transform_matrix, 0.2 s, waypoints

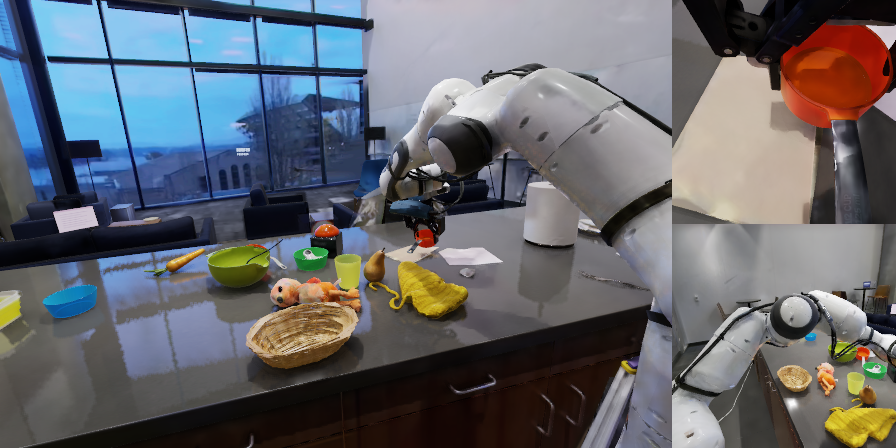R 641 -430 70, 4 -29 -96, -100 -6 -3, 71. Camera 37 500 424, 73 -63 -26, -66 -75 -6
matrix: 0.049 -0.998 0.045 0.641 -0.956 -0.060 -0.286 -0.430 0.288 -0.029 -0.957 0.070; gripper: 0.071

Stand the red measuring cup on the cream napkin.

matrix: 0.031 -0.999 0.015 0.676 -0.953 -0.034 -0.300 -0.424 0.300 -0.005 -0.954 0.061; gripper: 0.031
